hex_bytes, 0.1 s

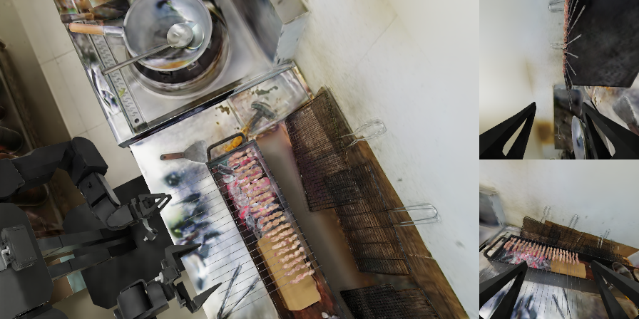R -83 755 -129, 85 33 41, 51 -29 -81, 99. L -248 1012 40, 90 -1 44, 1 100 -1, 74. Camera 1289, -1 99 16, 100 1 0

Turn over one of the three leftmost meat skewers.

80080080080080080001B80483F83A80480481651B
